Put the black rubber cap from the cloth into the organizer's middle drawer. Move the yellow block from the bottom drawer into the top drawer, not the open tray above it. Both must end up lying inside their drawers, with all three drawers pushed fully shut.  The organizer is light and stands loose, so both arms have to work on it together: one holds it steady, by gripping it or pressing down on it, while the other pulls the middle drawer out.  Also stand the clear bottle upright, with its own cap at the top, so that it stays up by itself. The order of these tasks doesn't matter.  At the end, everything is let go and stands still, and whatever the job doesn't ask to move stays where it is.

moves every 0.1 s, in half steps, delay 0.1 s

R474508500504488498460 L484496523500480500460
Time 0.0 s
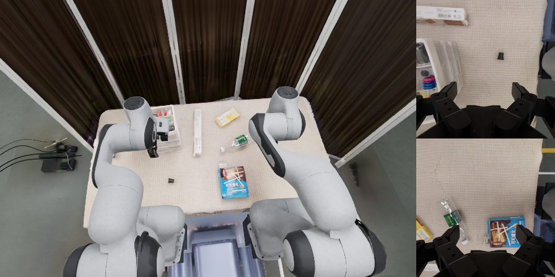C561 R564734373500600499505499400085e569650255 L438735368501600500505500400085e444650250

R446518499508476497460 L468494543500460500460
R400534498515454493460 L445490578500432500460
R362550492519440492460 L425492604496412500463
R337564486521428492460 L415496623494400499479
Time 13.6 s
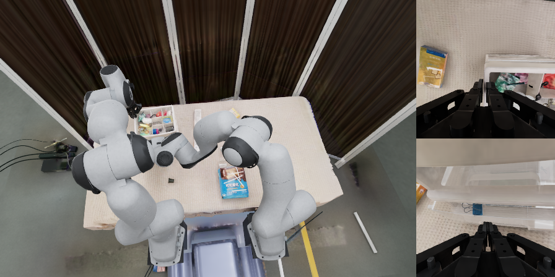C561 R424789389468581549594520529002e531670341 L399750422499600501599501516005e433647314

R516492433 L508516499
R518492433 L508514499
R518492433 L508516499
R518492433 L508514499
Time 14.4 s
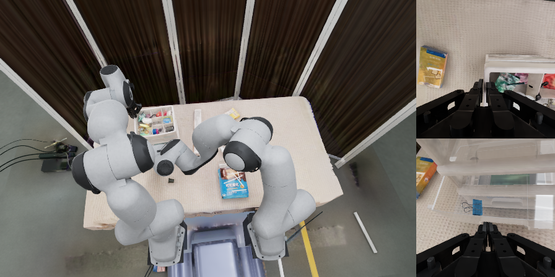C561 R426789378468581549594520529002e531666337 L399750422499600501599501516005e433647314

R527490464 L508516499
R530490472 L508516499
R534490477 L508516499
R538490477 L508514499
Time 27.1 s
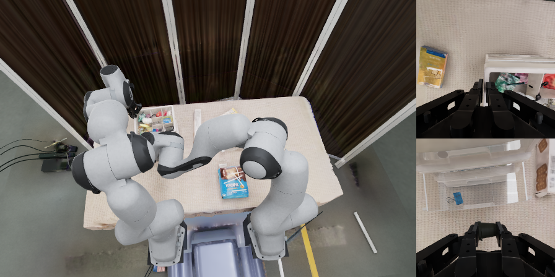C561 R437769372497597522600502506025e540656328 L399750422499600501599501516005e433647314

R461500609520482500490 L508514499
R459520585516484499490 L508514499
R456536567512486501490 L508514499
R460554541508488501490 L508514499
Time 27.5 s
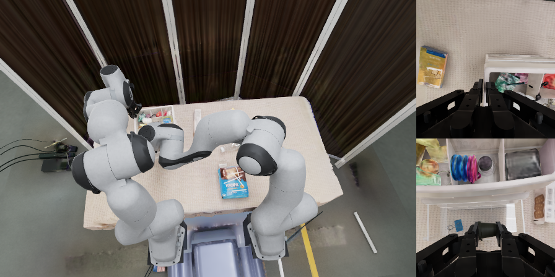C561 R436768386497595531599500510025e539658331 L399750422499600501599501516005e433647314

R464562525506490502490 L508514499
R465566515506492504490 L508514499
R467564513506494504490 L508514499
R469554511506496504490 L508514499
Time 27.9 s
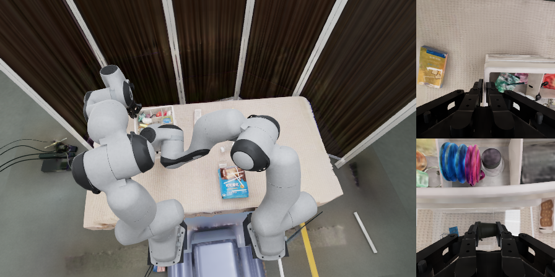C561 R436777389497595531599498513025e536663336 L399750422499600501599501516005e433647314

R469544511506496504490 L508514499
R469534513505496506490 L508514499
R469528513507496507490 L508514499
R469518513507496507490 L508514499
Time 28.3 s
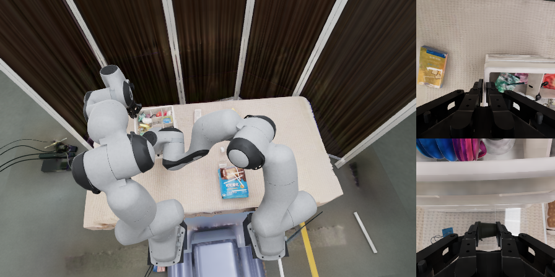C561 R435784389498595531599498513025e534666339 L399750422499600501599501516005e433647314

R471510512508496505490 L508514499
R471504512506496504490 L508514499
R471502512506496504490 L508514499
R471500514506496504490 L508514499
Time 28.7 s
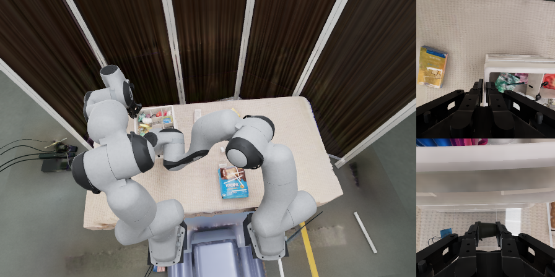C561 R435786389497595531599499513025e533667339 L399750422499600501599501516005e433647314

R473502512506496504490 L508514499
R475504510506496504490 L508514499
R484504505 L508514499
R492504503 L508514499
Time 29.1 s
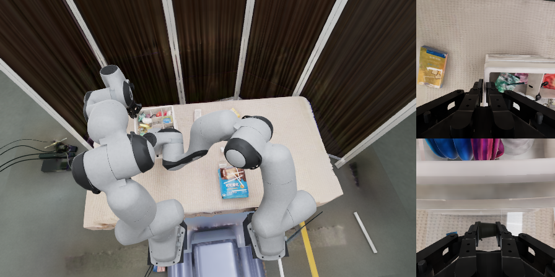C561 R432786390495594533599500515025e532668339 L399750422499600501599501516005e433647314

L508514499
L508514499
L508514499
L508514499
R500500498500500500518 L508514499
